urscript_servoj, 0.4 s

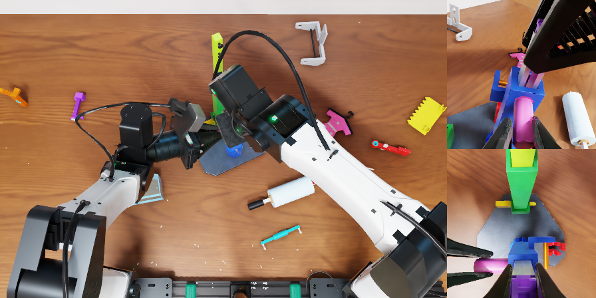R joints 43 100 89 -51 9 13, 343 12 204, 45 19 -88, 42 -91 2, 14. L joints -10 90 34 28 56 7, 328 50 162, 35 -90 -27, -87 -42 26, 13. Camera 29 36 909, 33 0 -94, 0 -100 0
servoj([0.7487, 1.7451, 1.5498, -0.8936, 0.1563, 0.2341]) # right
rq_move(216) # right
servoj([-0.1823, 1.5755, 0.5948, 0.4833, 0.9788, 0.1153]) # left
rq_move(219) # left

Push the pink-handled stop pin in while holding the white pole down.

servoj([0.7466, 1.7266, 1.5486, -0.8801, 0.1441, 0.2281]) # right
rq_move(255) # right
servoj([-0.1826, 1.5773, 0.5969, 0.4833, 0.9788, 0.1152]) # left
rq_move(255) # left
